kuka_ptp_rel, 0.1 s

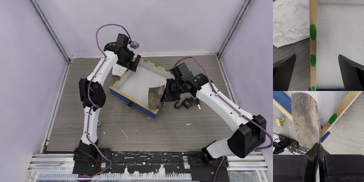R joints 32 83 76 -51 -14 40, 251 -71 195, 29 48 -83, 1 -87 -50, 2. L joints -19 130 131 -59 7 10, 502 126 155, 45 -28 -85, -50 -86 2, 87. Camera -167 8 939, 53 7 -85, 4 -100 -5

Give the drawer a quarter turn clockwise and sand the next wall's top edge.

R: GRIP(0.0)
L: PTP_REL {A1 -0.83, A2 -3.05, A3 -4.67, A4 1.46, A5 -2.70, A6 -4.33}
L: GRIP(87.2)
